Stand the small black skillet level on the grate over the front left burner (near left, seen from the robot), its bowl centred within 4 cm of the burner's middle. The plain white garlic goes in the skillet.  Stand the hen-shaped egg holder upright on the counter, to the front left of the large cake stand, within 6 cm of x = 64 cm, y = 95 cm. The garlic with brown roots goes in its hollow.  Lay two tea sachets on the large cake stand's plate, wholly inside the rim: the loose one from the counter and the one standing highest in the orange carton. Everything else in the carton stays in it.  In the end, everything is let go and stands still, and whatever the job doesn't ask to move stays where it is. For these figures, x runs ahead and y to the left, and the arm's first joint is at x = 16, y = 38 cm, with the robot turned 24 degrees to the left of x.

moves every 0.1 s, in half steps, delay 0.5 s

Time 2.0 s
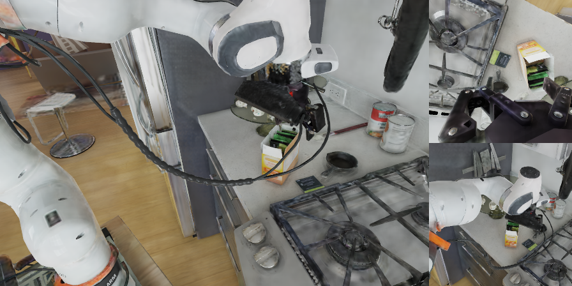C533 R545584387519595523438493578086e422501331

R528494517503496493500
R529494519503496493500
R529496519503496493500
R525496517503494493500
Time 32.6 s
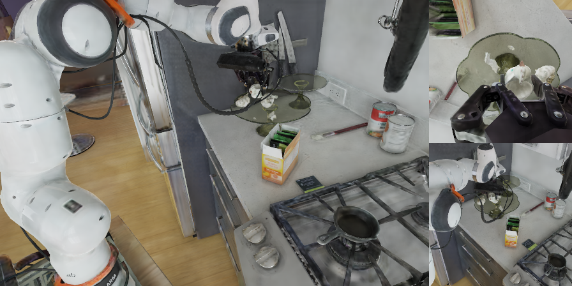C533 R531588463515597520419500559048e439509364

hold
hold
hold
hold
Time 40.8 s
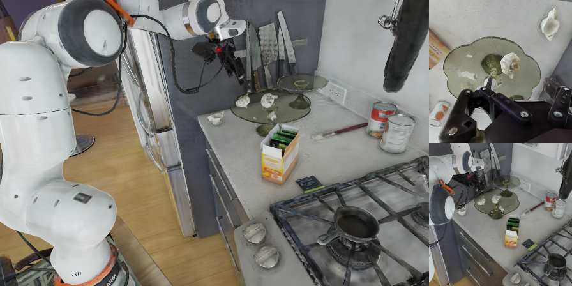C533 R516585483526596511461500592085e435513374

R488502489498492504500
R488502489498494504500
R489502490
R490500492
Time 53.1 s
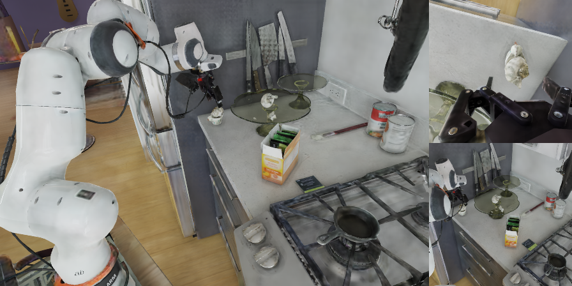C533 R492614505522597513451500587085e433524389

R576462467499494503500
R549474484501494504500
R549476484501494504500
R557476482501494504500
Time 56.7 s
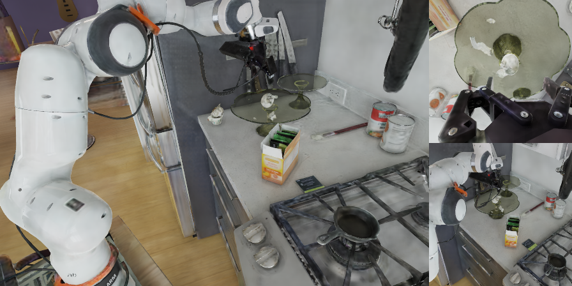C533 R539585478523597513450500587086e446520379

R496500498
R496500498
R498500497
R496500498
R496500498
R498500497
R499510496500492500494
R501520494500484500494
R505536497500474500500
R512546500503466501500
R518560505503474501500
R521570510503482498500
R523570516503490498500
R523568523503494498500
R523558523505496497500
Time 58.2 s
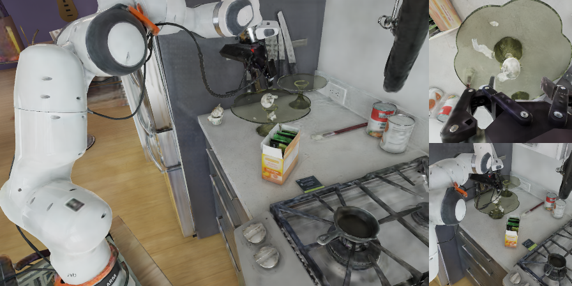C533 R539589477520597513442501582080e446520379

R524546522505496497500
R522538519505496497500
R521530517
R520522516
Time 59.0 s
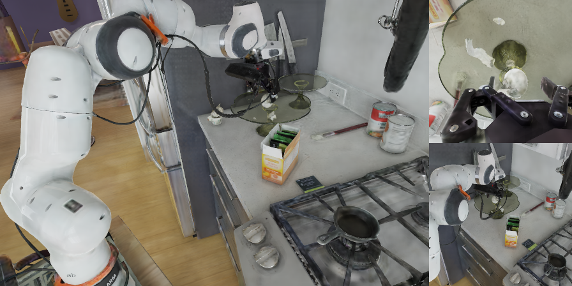C533 R541604478519597514437501578080e448522381

R516508513
R515508512503498498460
R511506510502498499460
R505502508500500500460
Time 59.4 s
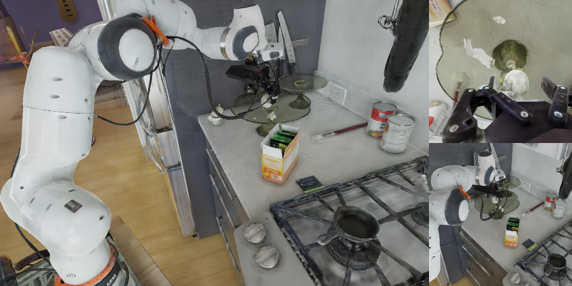C533 R541605478519597514437501578080e449523381

R503498508500500500460
R502496506500500500460
R502496503500500500460
R500500500498500501460
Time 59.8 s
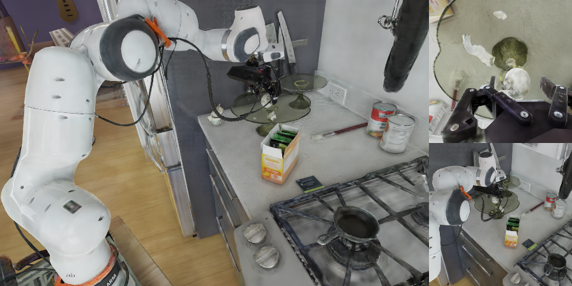C533 R542606479520597516437500577073e449523381

R501502497498500501460
R499500498498500501460
hold
R498500497
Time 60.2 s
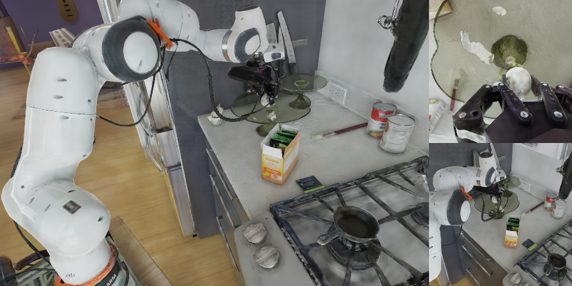C533 R543606480520597517436500577042e450524382

R498500497
R498500497
R498482497
R498462497
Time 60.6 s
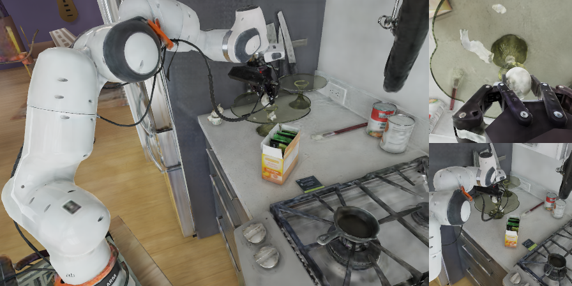C533 R543606480520597517436500577042e450524382

R493436493
R487414487
R485416484
R482424480
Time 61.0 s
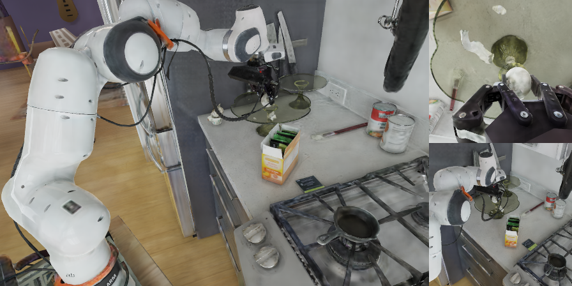C533 R543606480519597516436500577042e450524382

R486450483
R491474487
R493490490
R496496491
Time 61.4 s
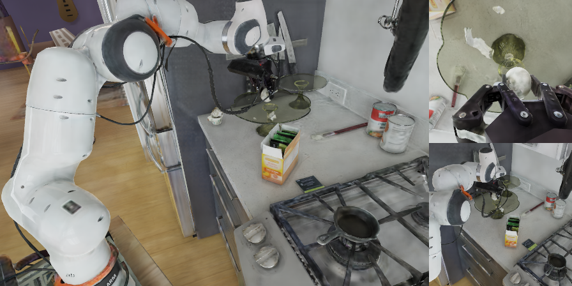C533 R543599480519597516436500577042e450523381

R496496491
R497496492
R497496492
R497496492
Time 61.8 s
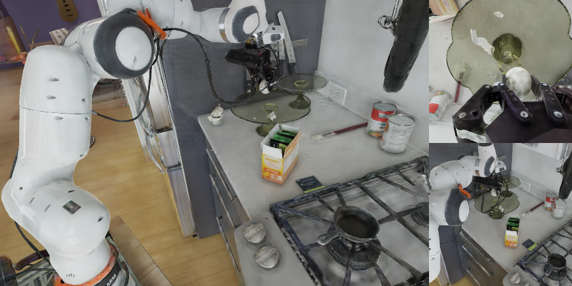C533 R541591479519597517436499577042e448521379

R496496493
R496498493
R494500494
R495500496
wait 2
R504500502
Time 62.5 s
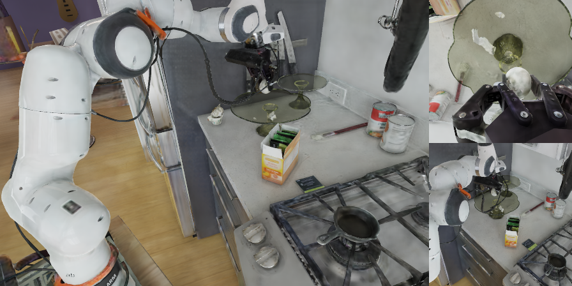C533 R541591479519597516436500577042e448521379

R504500502
R505500504
R503500505
R503500505
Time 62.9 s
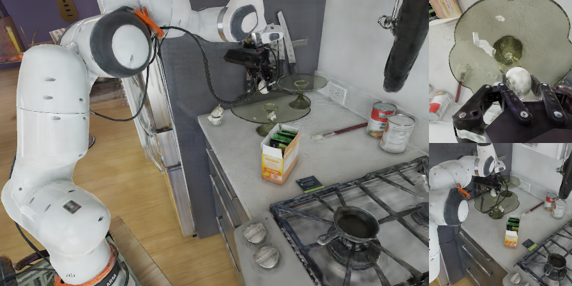C533 R540591478519597516436500577042e447520378

R502502503
R502502503
hold
hold
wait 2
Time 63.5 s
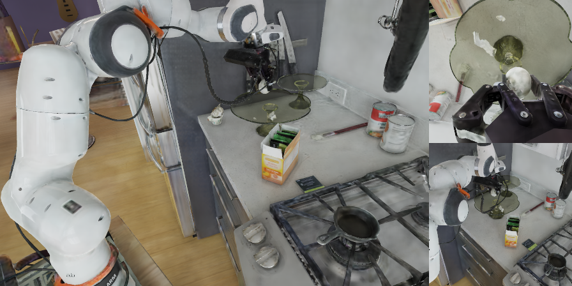C533 R541591478519597516436500577042e447520378

R506496477500502500490
R513490451500504500490
R517490424500506500490
R517486405
R515486395501504502490
R504488418
R503492417501498502490
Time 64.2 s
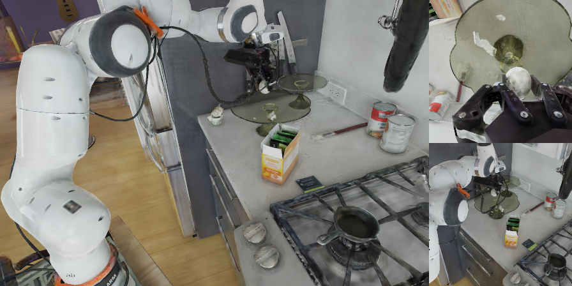C533 R542591476520597516437500578042e447519377

R502496415500498500490
R507498405
R503496421500496500490
R506496417500498500490
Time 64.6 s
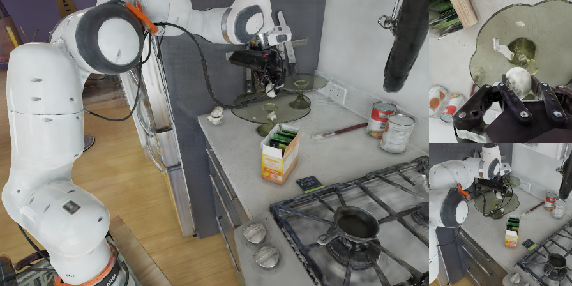C533 R546590466521597515441500581042e446516373

R505496413
R508498404500498500490
R506496422
R507496419501498502490
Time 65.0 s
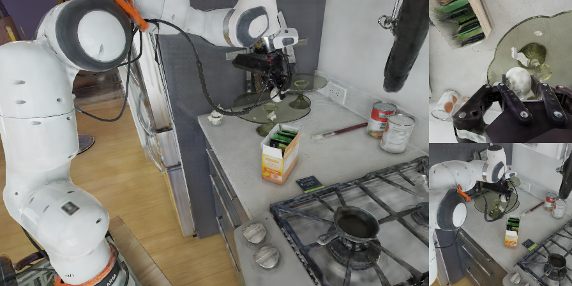C533 R548590454521597514444501583042e444512367

R507496416
R509498408502498499490
R507498426
R504498423
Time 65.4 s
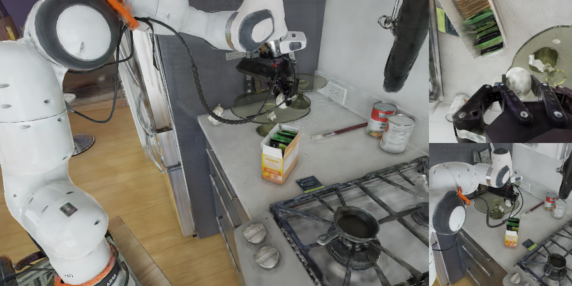C533 R551591442522597513446501584042e442509361

R507498419502496499490
R510498410500498500490
R508496425
R507498424500498500490
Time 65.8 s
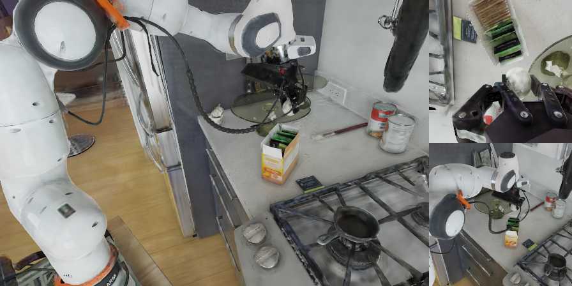C533 R554591429522597513449501586042e441507356

R509498422
R511502411502498499490
R509500427
R510500424
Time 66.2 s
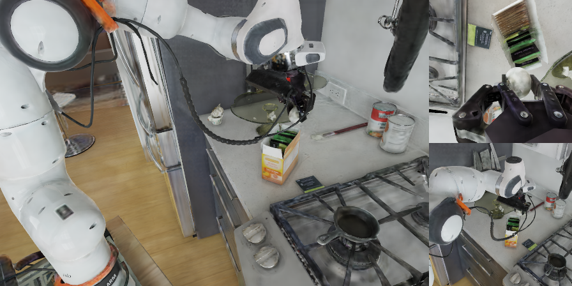C533 R556592419522597512450501587042e439506352

R510500424503498501490
R513502415
R509500434
R510502431504498499490
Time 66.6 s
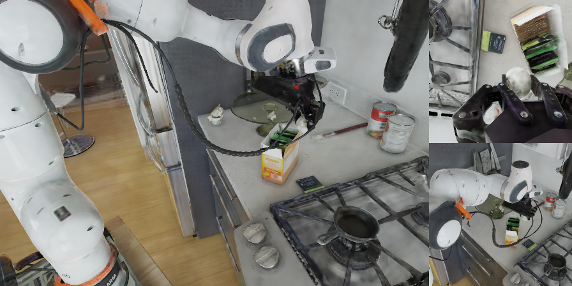C533 R559594405522597511453501588042e438505348

R510502431
R512506420504500499490
R509502437
R509504434
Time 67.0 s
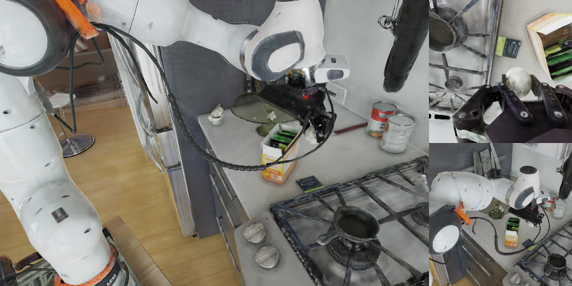C533 R562595393522597510455502589042e438504345

R511506433504498499490
R515508421
R512506437504498499490
R515510435504498499490
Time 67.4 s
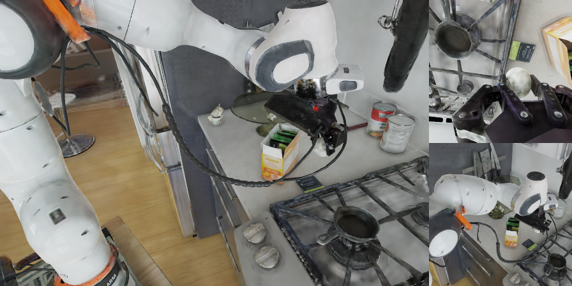C533 R564597383523597509457502590042e438504343

R517514434506498498490
R520520425504500499490
R519518437
R522528438
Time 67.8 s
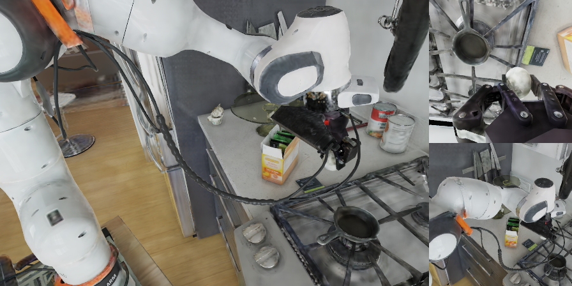C533 R566600370523597508459502591042e438504342

R524536441503498498490
R527546435503500498490
R523536447
R519542464
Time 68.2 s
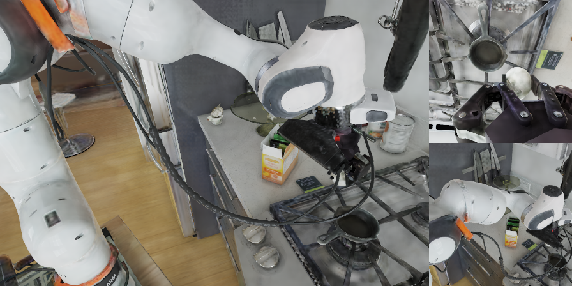C533 R567602359523597509462501592042e439504341

R516544480
R513544491
R512542492502496499490
R511536495
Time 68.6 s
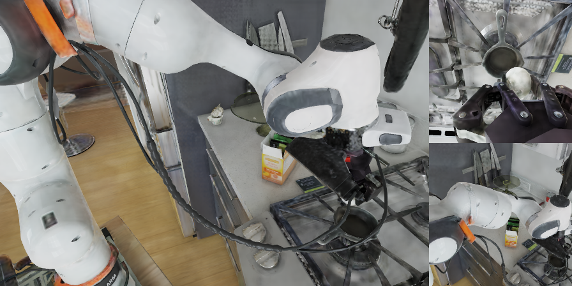C533 R569608350523597509464500593042e442505341

R511528495
R511522498
R509514499
R510514501
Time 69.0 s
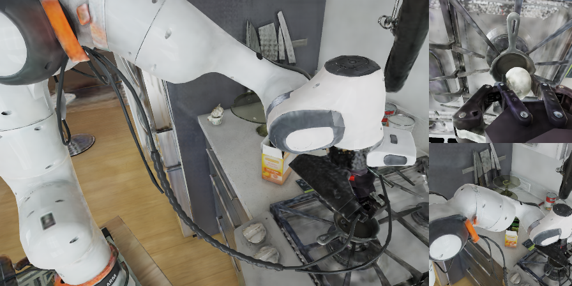C533 R570614348523597509464500593042e445506342

R510514501503494498490
R508516502503494498490
R508512502
R508508502
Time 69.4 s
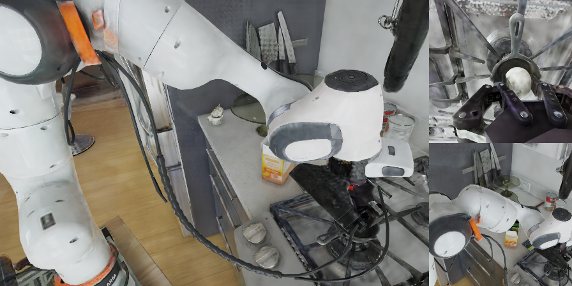C533 R570619347523597508465500594042e447507344

R510502501
R510498501
R510498501
R508498502503496498514
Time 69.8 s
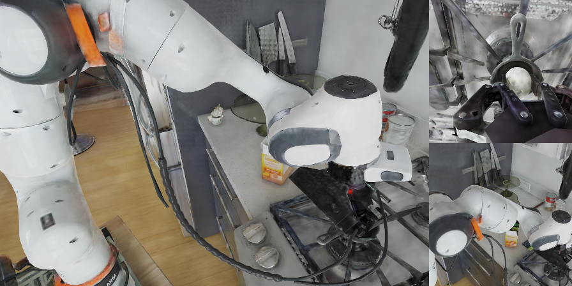C533 R570621347523597508465500594042e448508345

R508498502501496497513
R507498500499498498513
R506498501500498500508
R504498502
